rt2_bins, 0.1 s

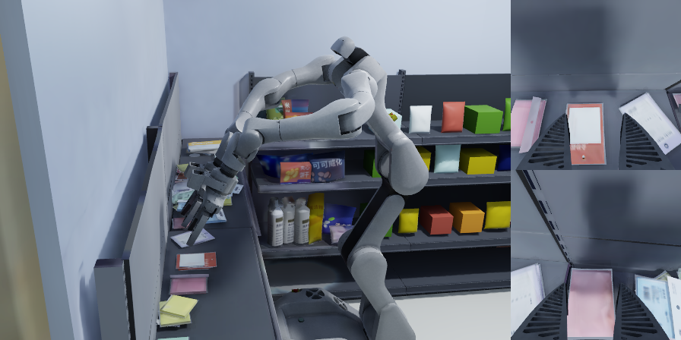R 640 156 25, 56 2 -83, 8 -100 3, 86. L 605 414 86, 50 1 -87, 1 -100 0, 92. Camera 530 1853 827, -9 -94 -34, -100 9 0

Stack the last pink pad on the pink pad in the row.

0 128 120 143 128 128 128 69 128 128 128 128 128 128 59
